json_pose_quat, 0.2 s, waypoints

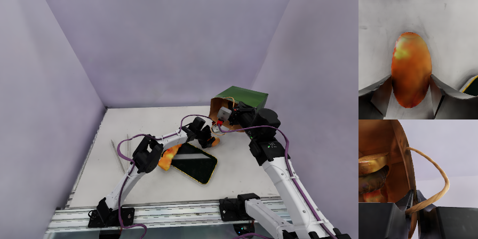R 360 -291 383, 98 20 -8, 12 -16 98, 8. L 383 -213 36, 15 -79 -59, -98 -19 1, 58. Camera -93 -3 819, 65 -3 -76, -4 -100 0
{"right": {"position": [0.360, -0.291, 0.383], "rotation": [0.380, 0.515, 0.526, 0.561], "gripper": 0.008}, "left": {"position": [0.383, -0.213, 0.036], "rotation": [0.291, 0.688, -0.567, 0.346], "gripper": 0.058}}

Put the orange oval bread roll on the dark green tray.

{"right": {"rotation": [0.380, 0.515, 0.526, 0.560], "gripper": 0.000}, "left": {"position": [0.378, -0.202, 0.033], "rotation": [0.290, 0.695, -0.568, 0.333], "gripper": 0.050}}
